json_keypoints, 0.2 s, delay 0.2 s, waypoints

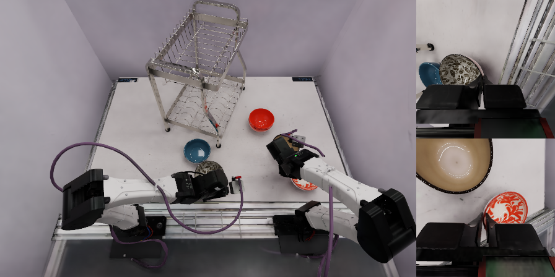R 197 -297 48, 43 -43 -79, -34 -89 30, 7. L 130 20 55, 34 -47 -82, -94 -18 -29, 4. Camera -123 24 856, 51 2 -86, 0 -100 -3
{"right": {"points": [145.2, -244.8, 143.2, 201.5, -284.8, 44.2, 192.5, -308.5, 52.2]}, "left": {"points": [89.3, 75.9, 152.8, 118.5, 17.6, 51.4, 141.5, 22.0, 58.4]}}

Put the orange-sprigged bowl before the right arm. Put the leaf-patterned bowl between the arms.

{"right": {"points": [148.6, -242.9, 144.0, 205.0, -286.3, 46.8, 198.4, -304.1, 53.0]}, "left": {"points": [89.6, 69.0, 147.6, 122.0, 5.6, 50.5, 140.7, 8.7, 56.8]}}
